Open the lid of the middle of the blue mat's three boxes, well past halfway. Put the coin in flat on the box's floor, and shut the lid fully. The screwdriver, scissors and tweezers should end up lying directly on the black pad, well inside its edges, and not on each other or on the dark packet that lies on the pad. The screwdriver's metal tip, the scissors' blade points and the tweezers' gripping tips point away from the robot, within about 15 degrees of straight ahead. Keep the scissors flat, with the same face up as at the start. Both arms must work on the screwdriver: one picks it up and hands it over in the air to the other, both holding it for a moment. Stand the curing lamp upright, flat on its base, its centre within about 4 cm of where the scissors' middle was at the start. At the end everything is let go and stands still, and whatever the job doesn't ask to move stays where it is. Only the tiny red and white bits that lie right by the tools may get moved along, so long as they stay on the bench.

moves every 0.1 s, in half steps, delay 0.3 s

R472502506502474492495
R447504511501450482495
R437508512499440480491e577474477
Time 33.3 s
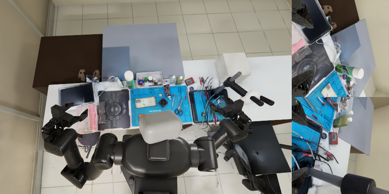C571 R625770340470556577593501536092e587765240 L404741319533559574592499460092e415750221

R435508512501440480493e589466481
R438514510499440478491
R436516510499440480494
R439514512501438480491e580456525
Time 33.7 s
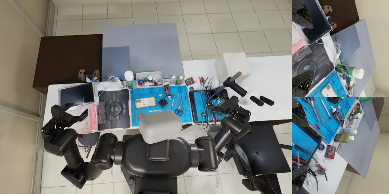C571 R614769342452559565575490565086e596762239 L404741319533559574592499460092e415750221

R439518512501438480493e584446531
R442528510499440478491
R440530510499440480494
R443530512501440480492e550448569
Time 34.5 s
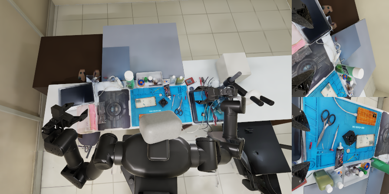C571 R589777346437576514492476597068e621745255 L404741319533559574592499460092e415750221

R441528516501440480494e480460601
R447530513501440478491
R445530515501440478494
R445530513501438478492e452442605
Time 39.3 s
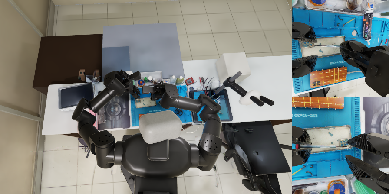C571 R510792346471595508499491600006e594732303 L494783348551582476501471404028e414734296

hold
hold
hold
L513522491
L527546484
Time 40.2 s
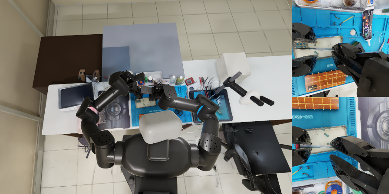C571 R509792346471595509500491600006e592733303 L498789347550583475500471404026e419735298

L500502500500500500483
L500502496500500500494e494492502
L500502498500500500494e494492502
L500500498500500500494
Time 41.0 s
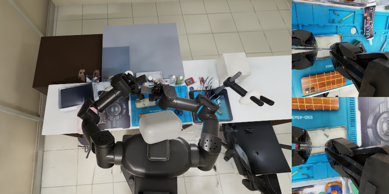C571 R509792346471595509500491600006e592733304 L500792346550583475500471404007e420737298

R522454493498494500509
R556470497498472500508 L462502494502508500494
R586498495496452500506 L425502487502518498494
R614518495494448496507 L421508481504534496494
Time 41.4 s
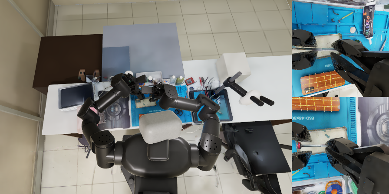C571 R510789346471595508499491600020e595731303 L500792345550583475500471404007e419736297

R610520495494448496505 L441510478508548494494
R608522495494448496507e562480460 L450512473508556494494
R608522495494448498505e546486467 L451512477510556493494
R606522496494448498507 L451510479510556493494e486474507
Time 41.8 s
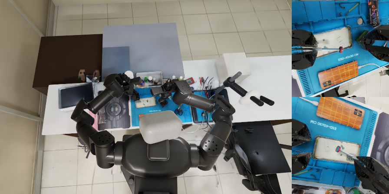C571 R526788344470595495464493593028e611724298 L489792342547582467480474406007e412733294

R608522495494450498505 L449510477508554494494e489474511
R606520498494448498507 L447510477508556494494
R606520498494448496505 L451510477508556494494
R604520498494448498507 L455510479510556493494
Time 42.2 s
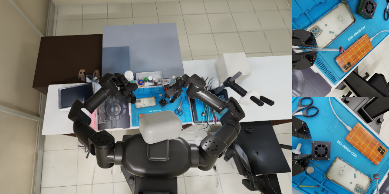C571 R546791342476595480429496570035e620720293 L480794336536582455441483421007e409730294

R600520496494448498505 L457510479509556491494e505484516
R562514500496474498500 L454510477507556492494e503480518
R516504503 L451510477508556494494
Re503474510 L452510477510556493494
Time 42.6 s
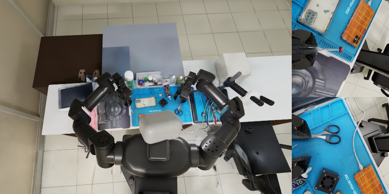C571 R567795341487594469406499535042e619718295 L470796331520583449413491452007e409728296

Re505470510 L458508476509556491494
R510500499 L473504488504532496494
R504500498 L488502499500508500494
L496500502
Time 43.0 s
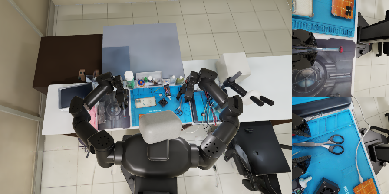C571 R571796341489594467404499529044e617717298 L461798325504586449400499491007e410726299

hold
hold
hold
hold
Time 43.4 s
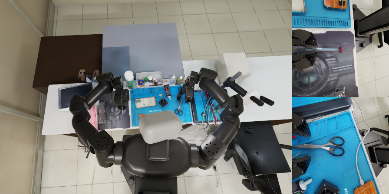C571 R572796341490594467404500529044e617715298 L458798324500587450400500500007e410724300

hold
hold
R498526492500500500483 L500522500
R495554484500500500483 L500544500
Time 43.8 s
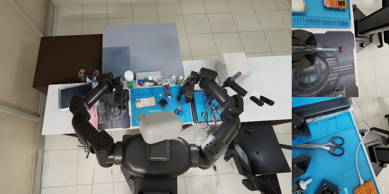C571 R572796341490594467404500529044e617715298 L458798324500587450400500500007e411724300

R497556478498500498483 L502542496
R497542480498500500492 L502526498e509492513
R498522492 L502512500500500500514e503478516
R502510496 L494504502500502504514
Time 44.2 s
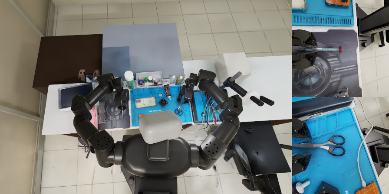C571 R572802339490594468404500529030e617717298 L458803325500587450400500500007e412725301

R500504500500500500476 L498502498500500502511
R500502500500500498476 L500500498500500500505
R500502500500500498484e500490504 Le498482508
R500502498500500500489e500490504 Le498482508
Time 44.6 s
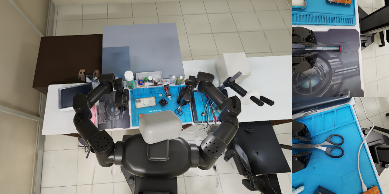C571 R571806338489594467404500529021e617719297 L458806325500587450400500500016e413723303

R502502498500498500489 L494500502
R502502498500500500489
hold
hold
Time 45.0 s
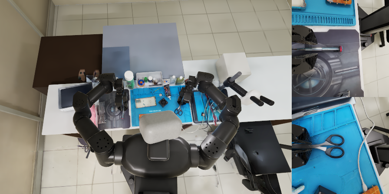C571 R571806338490594467404500529012e617718298 L458806325499587450400500500019e413722303

R502468498 L502462504500498500500
R502434498 L502424508500496500500
R476418507502512502490 L519430521498474496510
R455424513502524502490 L536456526496452494509
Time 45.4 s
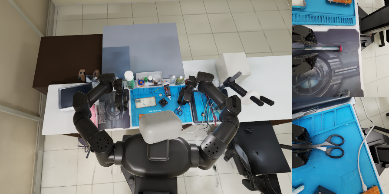C571 R571806337490594467404500530012e617717297 L458805324500586450400500500019e412721303

R423456511502542502490 L540478528494442492516e473474488
R403484514502558500490 L542484530494442492512e473478484
R390498509500560502490 L536490530492442494517
R390498507500558504490 L542490528492442493512
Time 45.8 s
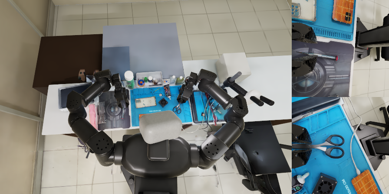C571 R566793339486594469410501544012e621713295 L464793328515585449403503476028e407716301

R388498507502558502490 L540492526492442493516
R388498507502560502490 L542492524492442493511
R384496507502558502490 L542492526492442493516
R388496509500558502490e430556528 L542490526492442493512
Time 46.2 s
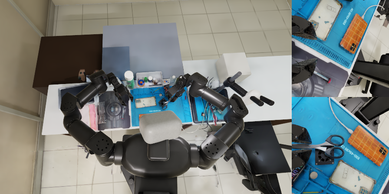C571 R545792342474594479440501580012e620714296 L473791335541580456422505437046e402713297

R384496509502558504490e410568528 L542490524492442493517
R384498509502562504490 L541490522492444493512e478508465
R428496498500532502490 L541492522492444494516e484512469
R468494496 L544490523492442493512
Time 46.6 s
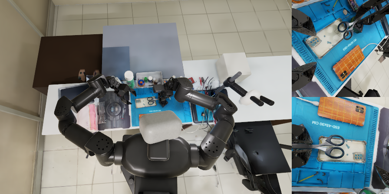C571 R524793346468594494483500599012e610722301 L482789342561575474457504410063e396712291

R502500506 L525492511496468494508
R502500504 L506500498500494500500
R502498504
R502498504
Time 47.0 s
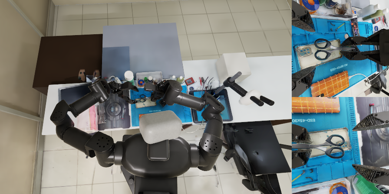C571 R512792346466594501503500600012e598729304 L490787347571571496495500400080e393712286

hold
hold
L520520501
L540538500
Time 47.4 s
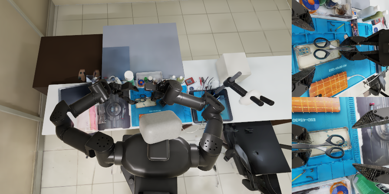C571 R512792346466594501504500600012e598729304 L491787347571571497496500400082e393713286

L540540494
L528530492
L512516497498500500466
L506506498498500500466
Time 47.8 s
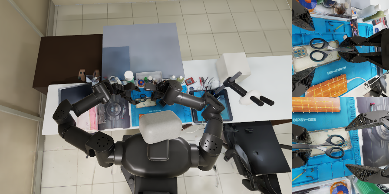C571 R512792346466594501503500600012e598729304 L495791347570571498497501400082e395715288

L500504500500500500472
L502502498500500500485
L502502498500500500485
L500502498500500500485
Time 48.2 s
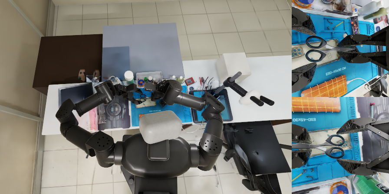C571 R512792346466594501503500600012e598729304 L497793347570571498496500400064e397717289

R498500500500500500515
R498500500500500500515
R512476499500502502516
R526452498500506504509
R564468502507524516506 L462500494500492500490
R594496498512540527500 L423500487500484500490
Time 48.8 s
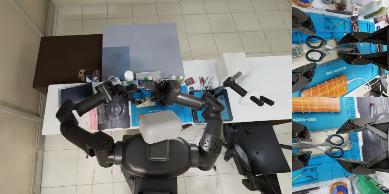C571 R513792346466594501503500600022e599730302 L498794346570571498497500400064e396717288

R617524487508550532500 L406506478500462500490
R609522483508550534500 L420506469500446500490
R615524483510552529500 L425510456496442500490
R619526483511554523500 L425510456498442500490
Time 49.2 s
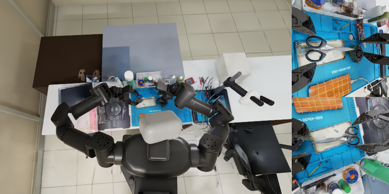C571 R527786347455588515523495597030e611735288 L488794345571571505507501400064e392713282

R617528477515556513506 L423510457498444500490
R613526473514558507506 L425512452496444500490
R602524470514556499508 L425512456498442500490
R598522472515556489505 L427512452498442500490
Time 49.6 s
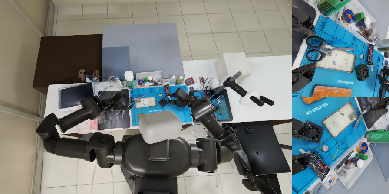C571 R549789346450576543558492581030e620747252 L473795340563570535547501412064e383703265

R584518469515552483506 L427514450496442500490
R574518467515550481500e420514411 L429514452496442500490
R572518468513550479505e415512425 L429514454496442498490
R564520466513550481500 L431514452496442498490e500492500
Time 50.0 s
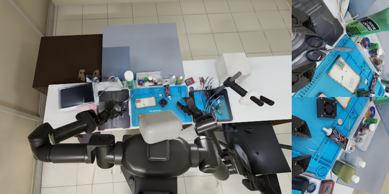C571 R571792343476569568584480550038e610752224 L458796333542570558580501440064e380694254

R533514480507528490500 L429514452496440500490e500504506
R501516486498506500500 L433514452496442498490
R500504496 L466510470498468496490
R500504496 L495510484498492498490
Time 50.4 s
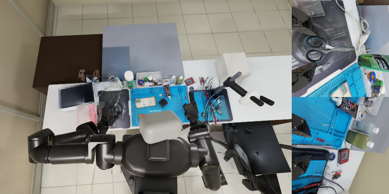C571 R586794339512561578591463515043e596754210 L442798325513570570598501480064e380692251

hold
hold
hold
hold
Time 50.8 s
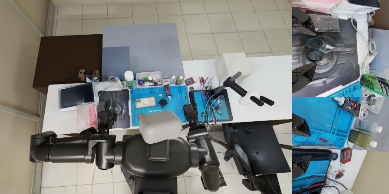C571 R586795338513562578592462514043e594754209 L435800321500571571600500500064e380694251

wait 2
R505516520494502498487 L500522500
R510532539490506499487 L500544500
R509532556492506498477 L500542498
R507532552492504498483 L500528498
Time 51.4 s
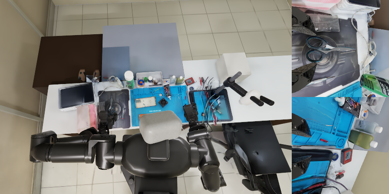C571 R586796338513563577592463515042e594754210 L435800321500570571600500500064e380695252

R506522538496502498489 L500512500500500500514
R504512526 L500504500500500500513
R503508512500500500481 L500500500500500500511
R504504504500500500482 L498500500500500500505
